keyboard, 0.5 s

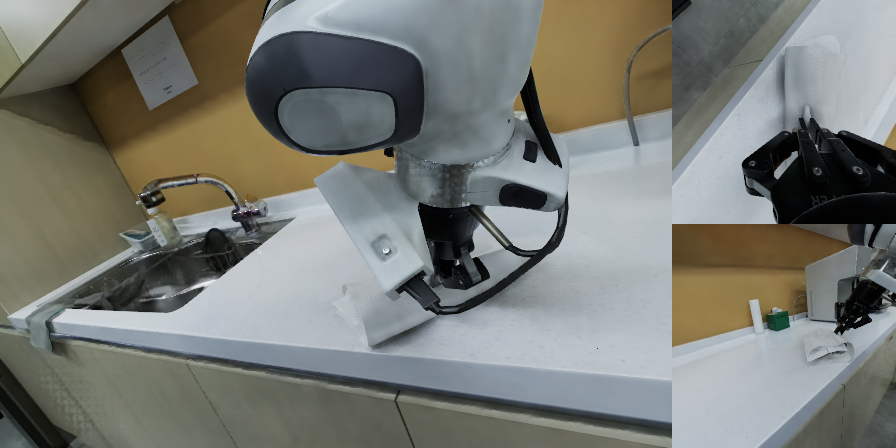R 40 232 407, -15 84 53, -22 -55 81, 8. Camera 291, -11 31 94, 94 35 0

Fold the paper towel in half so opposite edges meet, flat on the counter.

> d1 x8
